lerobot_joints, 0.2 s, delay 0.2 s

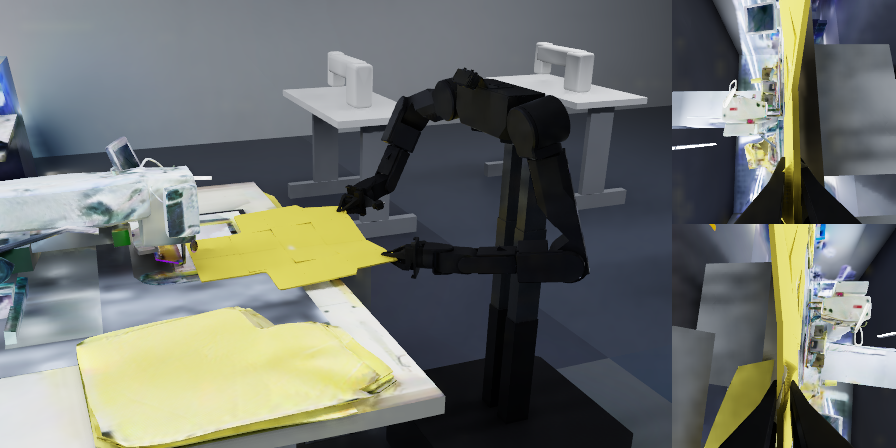R joints 9 71 53 -81 27 -50 -14, 410 -415 31, 84 50 -21, 19 9 98, 9. L joints -14 -9 -35 99 -91 5 -1, 417 -28 27, 82 -58 -5, -4 3 -100, 8. Torso joints 60. Base. Camera 1186 1703 811, -32 -88 -34, -94 34 0
{"right_j1.pos": 9.0, "right_j2.pos": 71.2, "right_j3.pos": 53.4, "right_j4.pos": -81.0, "right_j5.pos": 27.0, "right_j6.pos": -50.3, "right_j7.pos": -13.8, "right_grip.pos": 9, "left_j1.pos": -14.2, "left_j2.pos": -8.9, "left_j3.pos": -35.1, "left_j4.pos": 98.6, "left_j5.pos": -91.1, "left_j6.pos": 5.2, "left_j7.pos": -1.0, "left_grip.pos": 8, "t1.pos": 60.0, "forward.pos": 0.0, "left.pos": 0.0, "turn_left.pos": 0.0}

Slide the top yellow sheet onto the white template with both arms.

{"right_j1.pos": 9.0, "right_j2.pos": 71.4, "right_j3.pos": 52.2, "right_j4.pos": -71.7, "right_j5.pos": 15.7, "right_j6.pos": -52.2, "right_j7.pos": -28.9, "right_grip.pos": 0, "left_j1.pos": -12.1, "left_j2.pos": -2.6, "left_j3.pos": -39.4, "left_j4.pos": 94.3, "left_j5.pos": -95.6, "left_j6.pos": 3.8, "left_j7.pos": -4.3, "left_grip.pos": 0, "t1.pos": 60.0, "forward.pos": 0.0, "left.pos": 0.2, "turn_left.pos": 0.0}
